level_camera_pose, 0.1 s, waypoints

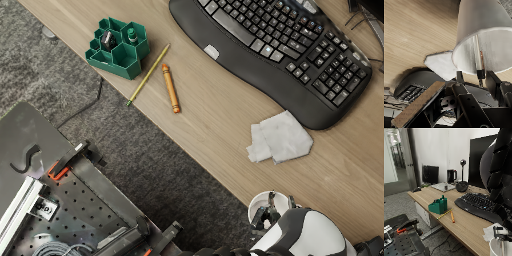R 170 924 28, 0 80 60, -100 0 0, 35. Camera 1052, 0 98 18, 100 0 0
R542731257500580560400500500035

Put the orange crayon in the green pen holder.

R541726257499580559400499500036
